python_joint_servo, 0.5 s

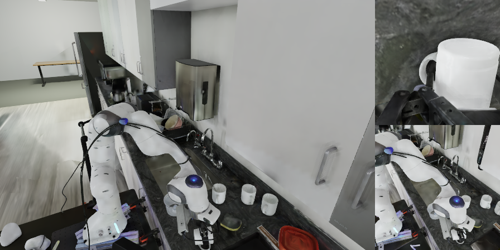R joints -7 7 -36 -143 22 155 -43, 365 -344 180, 17 -3 -99, 35 94 3, 69. Camera -8 -901 1054, 41 81 -42, 89 -46 0
arm.servo_j([-0.130, 0.116, -0.626, -2.499, 0.383, 2.708, -0.753])
arm.gripper.move(0.069)

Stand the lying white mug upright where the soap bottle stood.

arm.servo_j([-0.138, 0.131, -0.612, -2.498, 0.415, 2.722, -0.772])
arm.gripper.move(0.084)
